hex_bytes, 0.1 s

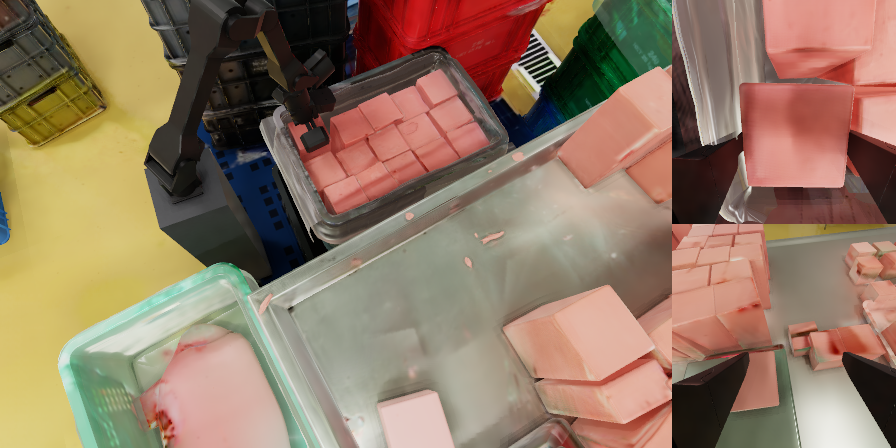R 337 489 -329, 71 64 28, 35 2 -94, 86. L -79 968 596, 12 99 3, 41 -2 -91, 81. Camera 759, -1 94 33, 100 1 0

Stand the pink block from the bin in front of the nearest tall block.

80080080080080080000080D7FD7BA800800800879
